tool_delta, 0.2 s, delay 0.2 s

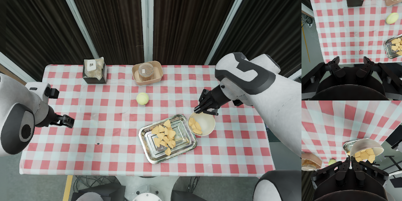R 206 748 260, -54 81 -21, 19 -12 -97, 4. L -346 650 168, 0 100 0, 100 0 -6, 84. Camera 897, -1 93 38, 100 1 0

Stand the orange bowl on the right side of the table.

R561471474499477501496 L500500500500500500499
